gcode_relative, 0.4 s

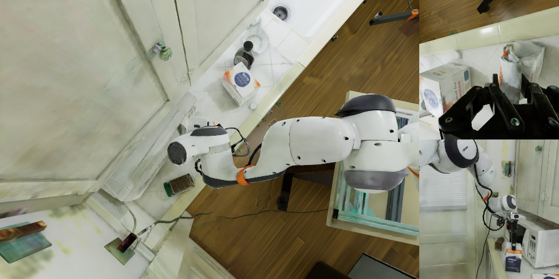R 620 28 138, -28 -38 -88, 57 67 -47, 33. Camera 612 209 1201, 3 -14 -99, -98 -21 1

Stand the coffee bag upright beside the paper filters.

G91 G1 X0.3 Y-0.2 Z0.7 A-0.2 B0.1 C-0.1 S0.0
